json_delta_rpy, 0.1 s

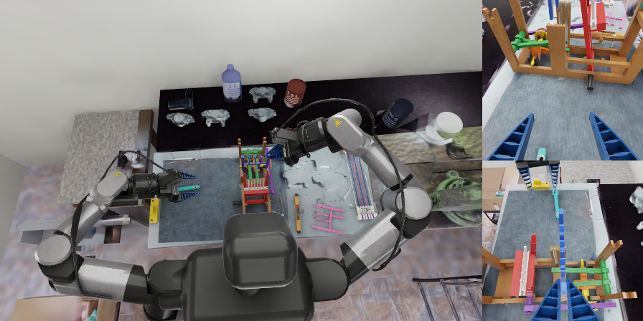R 394 -106 275, 0 71 -71, 100 1 0, 6. L 344 177 151, 15 -85 -50, -98 -17 0, 59. Camera 21 -1 1133, 39 -1 -92, -6 -100 -2

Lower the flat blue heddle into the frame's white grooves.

{"right": {"position": {"x": -0.3, "y": 0.0, "z": -1.3}, "grip": 0.00}, "left": {"grip": 0.59}}
